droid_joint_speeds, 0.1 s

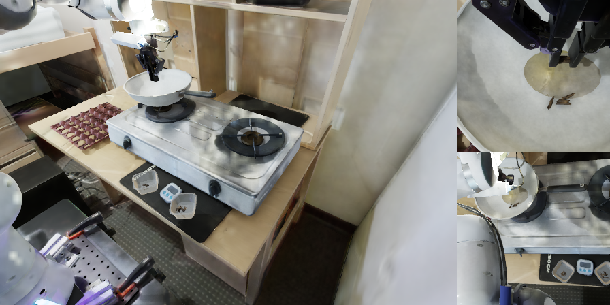R joints 39 37 -20 -75 13 110 15, 658 307 244, -1 1 -100, 4 -100 -1, 17. Camera 101 -466 624, 61 44 -65, 58 -81 -1

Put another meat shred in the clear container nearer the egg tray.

[-0.02, 0.00, 0.02, 0.01, -0.01, 0.00, 0.01, 0.82]
